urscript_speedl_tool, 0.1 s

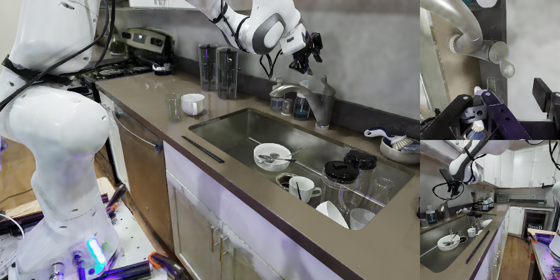R 364 200 903, 64 67 37, 58 -74 34, 49. Camera 467, -1 48 88, 100 1 0

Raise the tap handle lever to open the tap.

speedl(in_tool([-0.005, 0.002, 0.112, 0.00, 0.00, 0.00]), a=5)
rq_move(115)
